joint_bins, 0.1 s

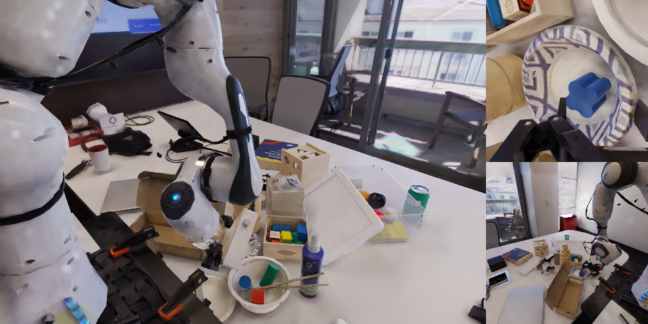R joints 9 40 -9 -145 155 141 97, 384 8 50, 51 19 -84, -79 -28 -54, 66. Camera -17 -467 638, 63 63 -45, 70 -71 -2

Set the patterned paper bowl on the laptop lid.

128 128 128 128 128 128 128 190
